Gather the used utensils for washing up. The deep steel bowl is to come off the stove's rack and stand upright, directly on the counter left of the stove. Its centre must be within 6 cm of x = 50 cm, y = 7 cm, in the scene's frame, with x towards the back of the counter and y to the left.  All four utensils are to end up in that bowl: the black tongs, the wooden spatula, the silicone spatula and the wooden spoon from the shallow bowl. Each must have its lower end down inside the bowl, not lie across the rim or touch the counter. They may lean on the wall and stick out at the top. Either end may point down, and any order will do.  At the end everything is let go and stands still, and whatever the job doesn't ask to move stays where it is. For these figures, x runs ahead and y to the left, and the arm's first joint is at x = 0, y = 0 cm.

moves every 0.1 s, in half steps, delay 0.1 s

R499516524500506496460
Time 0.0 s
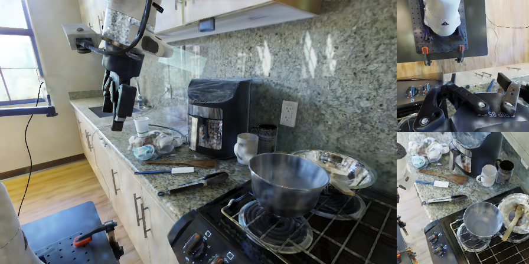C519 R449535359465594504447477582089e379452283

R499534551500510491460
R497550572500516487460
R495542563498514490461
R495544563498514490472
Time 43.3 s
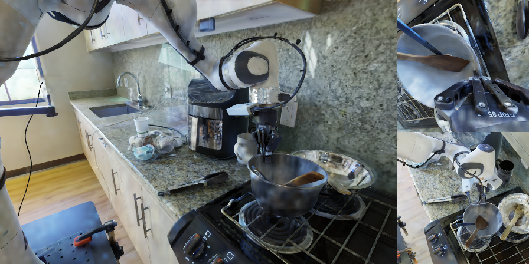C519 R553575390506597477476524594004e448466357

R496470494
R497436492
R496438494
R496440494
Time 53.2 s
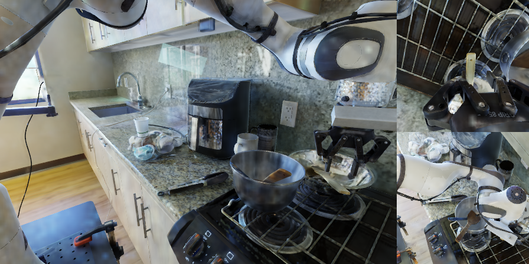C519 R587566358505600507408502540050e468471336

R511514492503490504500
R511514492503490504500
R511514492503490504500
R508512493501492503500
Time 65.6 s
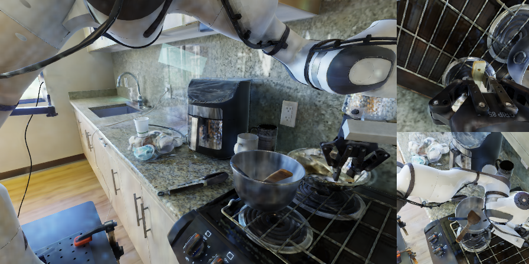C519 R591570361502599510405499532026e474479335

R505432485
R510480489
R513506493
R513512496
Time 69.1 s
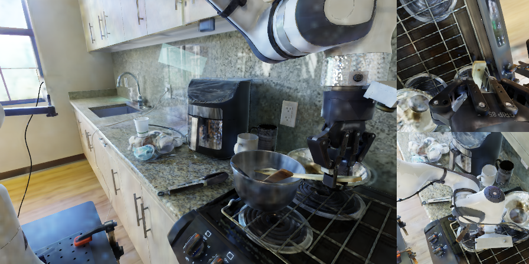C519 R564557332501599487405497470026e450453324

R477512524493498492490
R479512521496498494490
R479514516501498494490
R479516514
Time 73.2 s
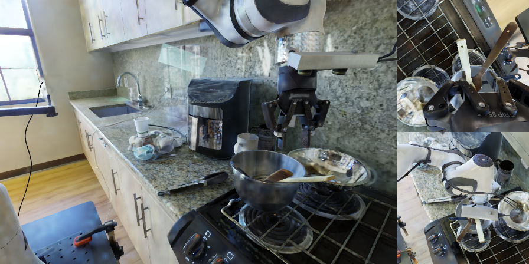C519 R551546352503598483400502493050e440448325

R399486537504540506500
R408490532504534506500
R402492540504536504500
R396496546506540505500
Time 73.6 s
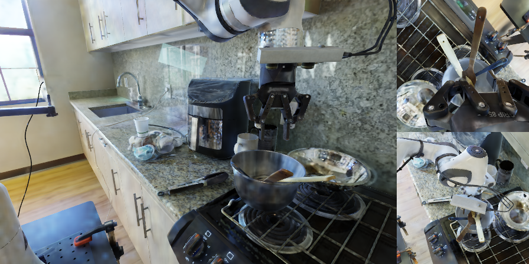C519 R542544358500598483401502511050e435446324

R404496539506534505500
R400500544506536505500
R395502544507540504500
R403502537506534505500
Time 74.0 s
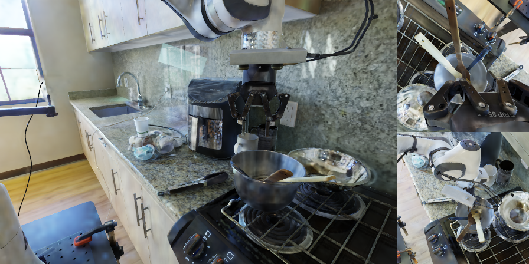C519 R533544365498599484405503530050e431444323

R400506539507536504500
R398508543507540504500
R407508538507536504500
R408516541508536502500
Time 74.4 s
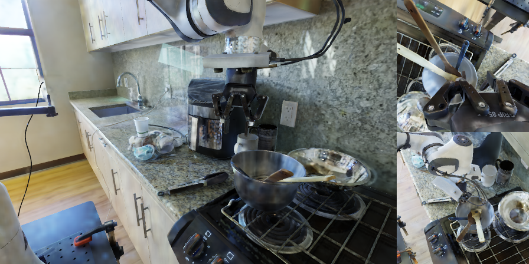C519 R522546372495599486412502547050e427443322

R407522543508538502500
R413524539508534502500
R413532539508534502500
R412540541507536499500
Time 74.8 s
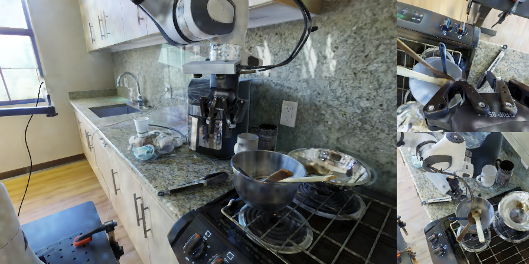C519 R513549379493599488422502562050e425443322

R413544539507536499500
R414554537507534499500
R416560534506534501500
R419564531506534501500
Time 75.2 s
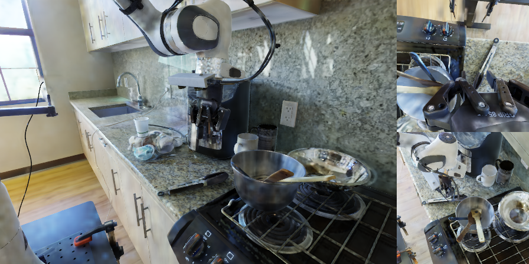C519 R504557386493599491433502575050e423443323

R436546520505524503500
R444554519505522503500
R447562520504522502500
R445578524504524502500
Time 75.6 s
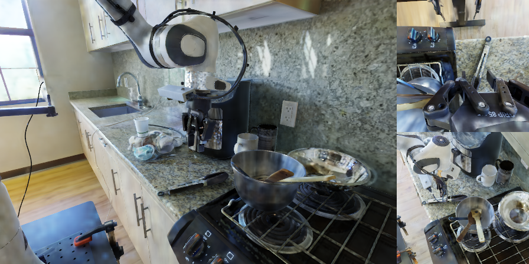C519 R497564390493599493442502582050e423443323

R453564519504518502500
R455570518503518504500
R456574516503518504500
R455578518503518504500
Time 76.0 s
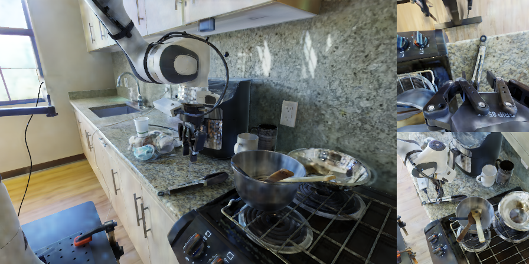C519 R491575394493600494451502587050e425444327

R460566513503514504500
R463560511503514504500
R469550509503512504500
R470544507502512501500
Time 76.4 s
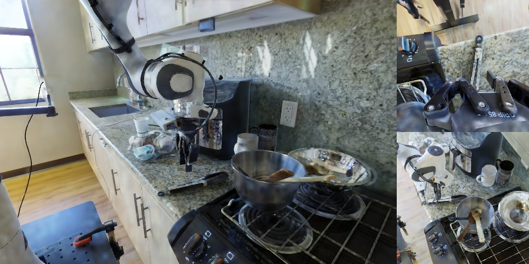C519 R488585396493600495457501590050e429446332

R470538505501510503500
R471534504501510503500
R474528503501508503500
R477524502501506503500
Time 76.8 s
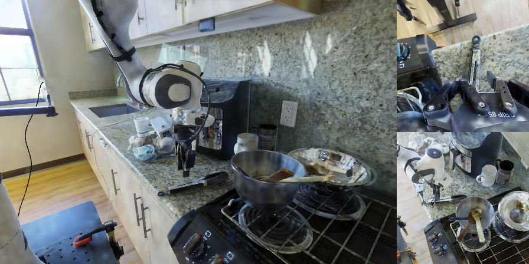C519 R486590398493600496461501592050e431447335

R478522500501506503500
R478520500501506503500
R476520499501506503500
R479516498501506503500
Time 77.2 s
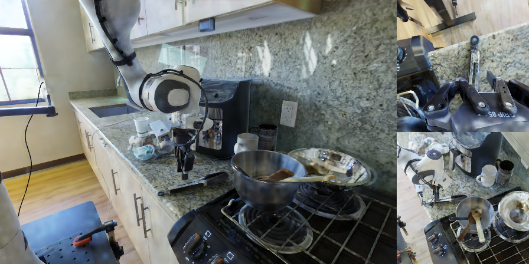C519 R485593399493600496463501593050e433448337

R479510496
R482506496
R483502494
R483502494
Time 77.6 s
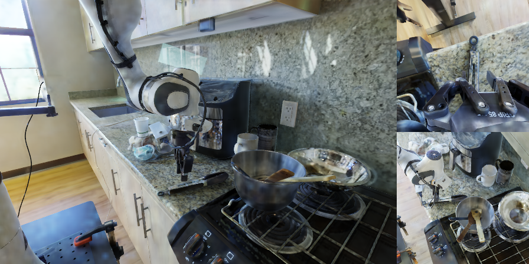C519 R485595399493600496464501593050e433448338

R483502494
R485500495
R489498495
R493496496
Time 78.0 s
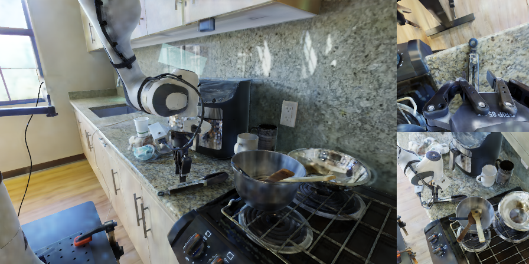C519 R483595399492600496465501594050e433448338

R497494496
R499494497
R499492497
R501494498
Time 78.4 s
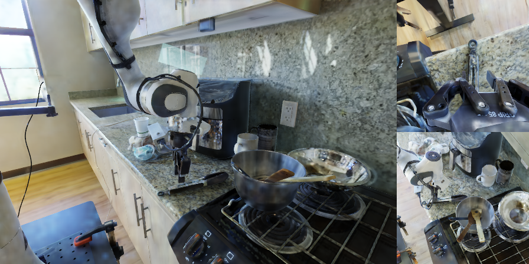C519 R482596399491600496466500594050e433448337

R501496498
hold
hold
hold
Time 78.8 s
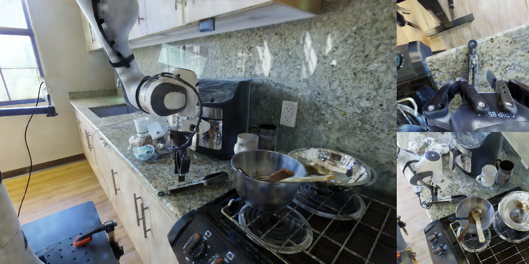C519 R482595399492600497465500594050e432448337

hold
R499520497500498500500
R496536498
R496546498500496500500
R497552501
R499550502
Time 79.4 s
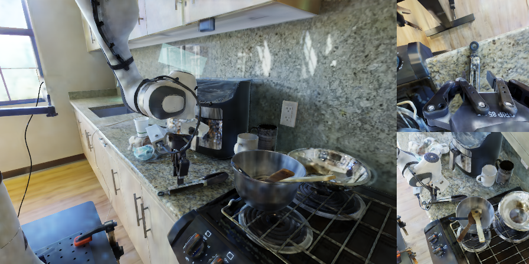C519 R481597398492600497464500593050e433448338

R502542505
R504536506
R503534508
R503534508
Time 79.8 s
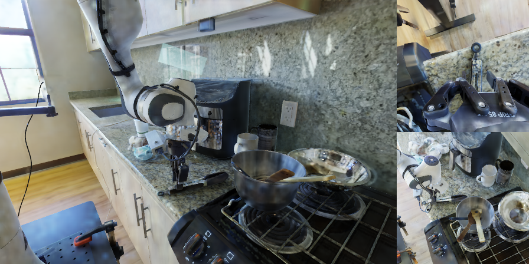C519 R481602397492600496464500593050e435450340

R503534508
R504534506
R504528506
R505522507
